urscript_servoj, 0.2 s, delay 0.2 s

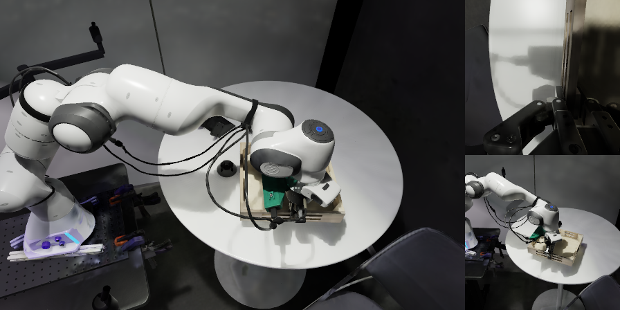R joints -19 39 -8 -77 6 116 -6, 661 -314 77, 0 0 -100, 37 93 0, 15. Camera 341 -648 837, 24 61 -75, 93 -36 0
servoj([-0.3365, 0.6724, -0.1450, -1.3474, 0.1074, 2.0183, -0.1104])
rq_move(211)

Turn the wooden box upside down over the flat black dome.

servoj([-0.3391, 0.6830, -0.1457, -1.3283, 0.1060, 2.0084, -0.1046])
rq_move(255)
